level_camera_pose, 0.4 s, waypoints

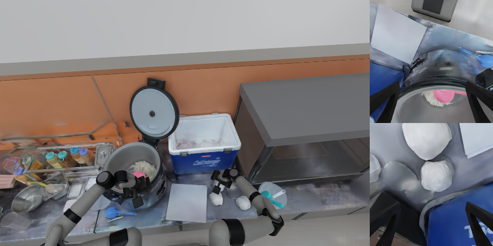R 230 1149 509, 8 99 14, -87 0 50, 89. L -246 904 346, 13 99 -2, -93 12 -35, 89. Camera 1305, -1 73 68, 100 2 0
R557787377508599514413500550089 L438726336513599498407512465089

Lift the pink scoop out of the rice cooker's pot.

R557787377508599514413500550090 L438722346525597506430522432089
